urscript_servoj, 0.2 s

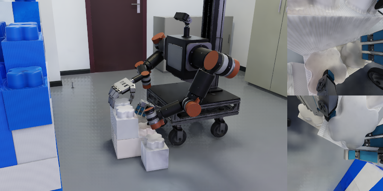R joints 148 -103 -10 64 -17 -62 -101, 483 -55 331, -7 -30 -95, -98 21 1, 66, tips -99 -44 147, -136 -163 144, -100 -169 142, -35 -121 111. L joints -113 -94 -76 44 -79 -87 -42, 353 82 225, 41 -1 -91, 17 -98 8, 119, tips -103 43 146, -143 183 138, -113 199 137, -81 210 137. Camera 943 1677 1041, -32 -88 -34, -94 34 0
servoj([2.5903, -1.7968, -0.1675, 1.1132, -0.3006, -1.0825, -1.7659]) # right
rq_move(136) # right
set_thumb([-0.099, -0.044, 0.147]) # right
set_index([-0.136, -0.163, 0.144]) # right
set_middle([-0.100, -0.169, 0.142]) # right
set_ring([-0.035, -0.121, 0.111]) # right
servoj([-1.9707, -1.6375, -1.3205, 0.7724, -1.3865, -1.5183, -0.7359]) # left
rq_move(46) # left
set_thumb([-0.103, 0.043, 0.146]) # left
set_index([-0.143, 0.183, 0.138]) # left
set_middle([-0.113, 0.199, 0.137]) # left
set_ring([-0.081, 0.210, 0.137]) # left

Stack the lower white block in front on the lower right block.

rq_move(154) # right
set_index([-0.136, -0.164, 0.144]) # right
servoj([-1.9717, -1.6384, -1.3210, 0.7633, -1.3850, -1.5164, -0.7277]) # left
rq_move(42) # left
set_index([-0.142, 0.183, 0.138]) # left
set_middle([-0.113, 0.199, 0.138]) # left
